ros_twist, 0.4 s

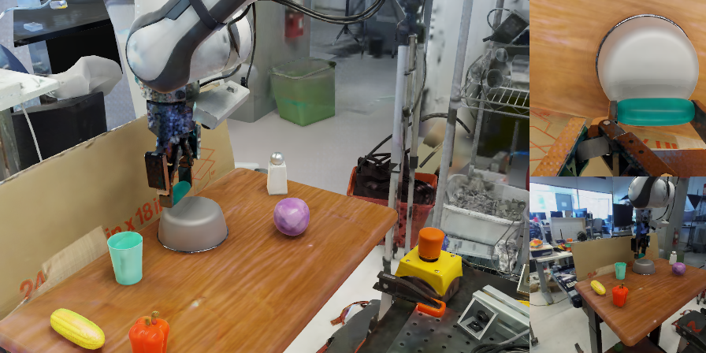R 696 -32 73, 0 0 -100, -29 96 0, 68. Camera 50 649 559, 51 -74 -44, -82 -57 0

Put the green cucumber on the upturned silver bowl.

twist: {linear: {x: 0.007, y: 0.001, z: -0.029}, angular: {x: 0.00, y: 0.00, z: 0.00}}
gripper: {position: 0.028}
